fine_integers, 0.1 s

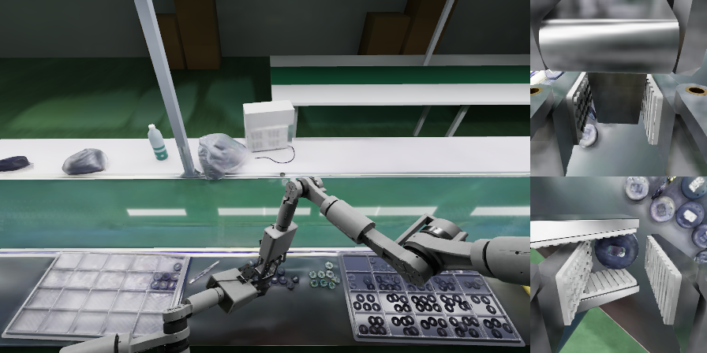R 431 3 119, -21 21 -96, 63 -72 -29, 35. L 428 9 121, 55 -56 -61, -71 -70 0, 27. Base. Camera 59 1 875, 74 1 -68, 1 -100 0
43103,273,11869,-26800,-10162,1770,3492,42803,918,12120,23547,-9825,11517,2670,0,0,0

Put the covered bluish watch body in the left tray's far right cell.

43069,105,12524,-26776,-10190,1814,3459,42749,834,12190,23527,-9801,11510,2265,-1,0,1
